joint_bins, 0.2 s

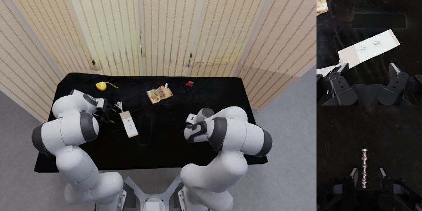R joints -41 15 29 -157 -19 170 -102, 386 -289 24, 2 7 -100, 88 -47 -1, 40. L joints 12 15 3 -133 -43 126 95, 473 272 109, -3 -57 -82, -100 4 0, 75. Camera -89 -43 1268, 49 0 -87, 0 -100 -1

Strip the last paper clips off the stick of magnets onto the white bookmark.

125 126 131 127 131 127 126 120 128 128 128 128 128 128 128 225
